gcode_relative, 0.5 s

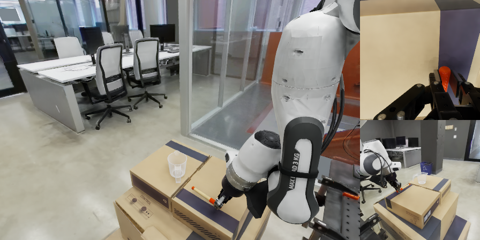R 475 104 33, 33 0 -94, 5 100 2, 16. Camera 291 544 613, 55 -69 -47, -79 -62 -2

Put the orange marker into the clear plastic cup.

G91 G1 X-0.1 Y-0.3 Z-0.9 A-0.1 B0.1 C0.3 S0.4
